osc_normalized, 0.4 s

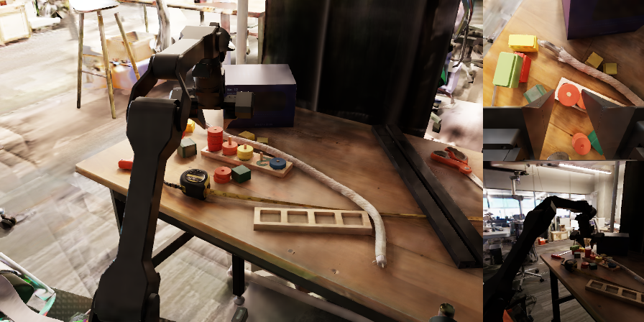R 514 154 74, 38 15 -91, 38 -93 0, 43. Camera -299 -334 519, 77 40 -50, 46 -89 0

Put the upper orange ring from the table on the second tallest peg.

[-0.042, -0.030, 0.114, 0.003, -0.006, -0.115, 0.00]
